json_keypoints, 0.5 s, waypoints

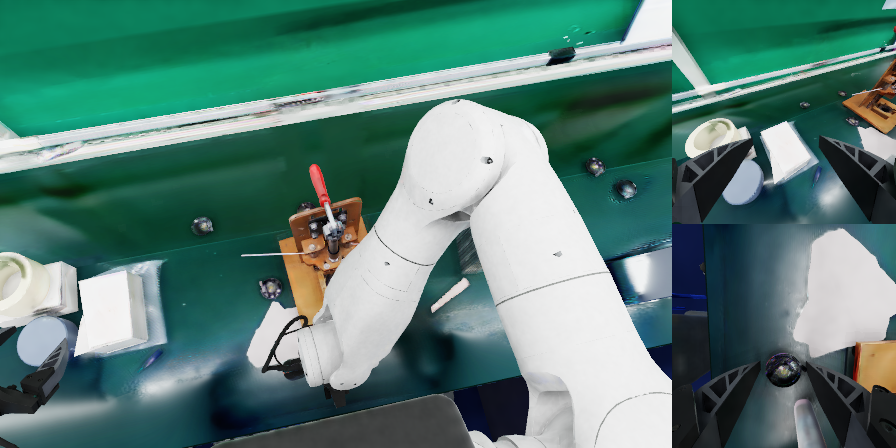R 155 -8 16, 0 7 -100, 100 5 0, 55. L 257 409 224, 74 -32 -59, -41 -91 -1, 90. Camera 102 -6 888, 35 -7 -93, -20 -98 0
{"right": {"points": [155.4, -16.4, 136.0, 117.2, -9.7, 16.3, 192.5, -5.7, 16.2]}, "left": {"points": [168.5, 447.6, 295.0, 234.9, 358.5, 223.8, 279.9, 458.7, 225.1]}}

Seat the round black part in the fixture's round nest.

{"right": {"points": [155.4, -16.0, 253.0, 117.0, -9.4, 133.3, 192.8, -5.3, 133.3]}}
